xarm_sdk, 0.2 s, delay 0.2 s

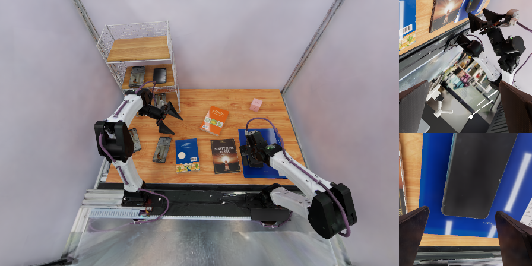R 200 -271 63, 42 -11 -90, 16 -97 20, 83. L 318 143 210, -7 -84 -54, 42 -52 74, 84. Camera -114 11 864, 51 2 -86, 2 -100 -1
right.set_servo_cartesian([200.1, -270.9, 62.7, 167.6, -23.0, 14.5])
right.set_gripper_position(845)
left.set_servo_cartesian([317.6, 142.7, 209.9, 126.0, 23.1, 10.9])
left.set_gripper_position(850)

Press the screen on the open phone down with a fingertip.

right.set_servo_cartesian([218.0, -274.5, 70.3, 167.0, -27.8, 14.8])
right.set_gripper_position(850)
left.set_servo_cartesian([317.4, 142.7, 209.9, 126.0, 23.1, 10.9])
